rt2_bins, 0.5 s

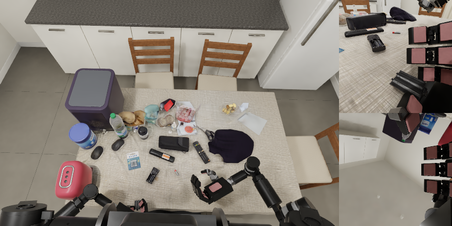R 299 -191 206, 39 83 -41, -47 56 68, 60, tips -27 91 160, -22 152 178, -29 173 153, -25 194 127. L 119 175 32, -24 -18 -95, -16 98 -15, 24, tips -20 -99 157, -25 -139 155, -40 -139 115, -40 -158 90. Camera 79 -17 1371, 47 1 -88, 3 -100 0

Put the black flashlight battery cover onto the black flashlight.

0 128 128 128 128 128 128 127 128 128 128 128 128 128 128 128 128 128 128 128 139 123 147 127 137 131 207 128 128 128 128 128 128 128 128 128 128 128 128
